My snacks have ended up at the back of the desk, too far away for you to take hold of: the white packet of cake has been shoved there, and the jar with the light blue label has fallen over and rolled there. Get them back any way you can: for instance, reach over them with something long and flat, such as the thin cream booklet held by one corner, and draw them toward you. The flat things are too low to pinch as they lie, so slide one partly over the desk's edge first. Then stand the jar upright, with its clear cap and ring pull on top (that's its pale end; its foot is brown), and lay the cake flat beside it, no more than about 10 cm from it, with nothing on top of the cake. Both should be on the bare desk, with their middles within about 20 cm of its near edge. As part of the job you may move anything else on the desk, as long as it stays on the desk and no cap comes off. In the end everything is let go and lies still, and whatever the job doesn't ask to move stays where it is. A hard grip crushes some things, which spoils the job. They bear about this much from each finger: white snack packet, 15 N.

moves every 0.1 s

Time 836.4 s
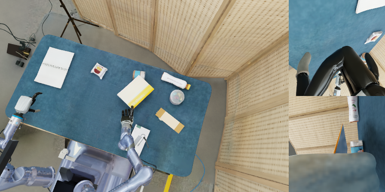C576 R475813317547489588492598517008e494747216 L324806322562576522523456587105e281730252

R498500523500501501496
R501502530
R500499536500501500496
R497500523
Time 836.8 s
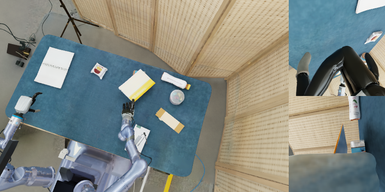C576 R476813329549489587493598516008e488746225 L324806322562576522523456587105e281730252

R497502523499501501496
R501504531
R499502533499502502496
R497509526497502503496
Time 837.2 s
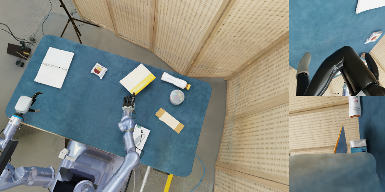C576 R477814340549491587494599514008e479746234 L324806322562576522523456587105e281730252

R497515521494501503496
R497516510494502504496
R493513502496502505496
R494508494497500502496
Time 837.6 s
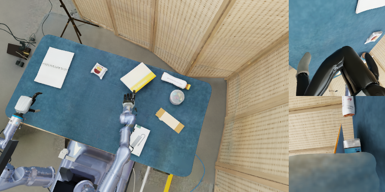C576 R477819344551498586490599508008e470748239 L324806322562576522523456587105e281730252

R494504488
R496501478498499499496
R498499470
R498499465498499498496
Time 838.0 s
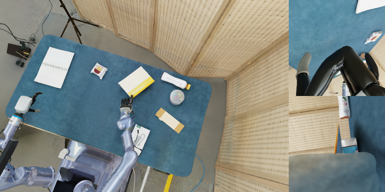C576 R473819334552501586488599506007e479745234 L324806322562576522523456587105e281730252

R497499465498499498496
R500500479498498498496
R501500479
R496498470498501500496
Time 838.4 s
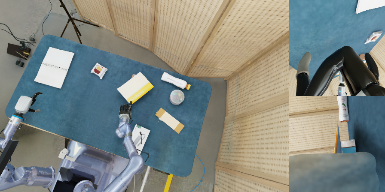C576 R471819323551503586488599503007e487743228 L324806322562576522523456587105e281730252

R497499479
R500499479
R497498470499500500496
R498500479
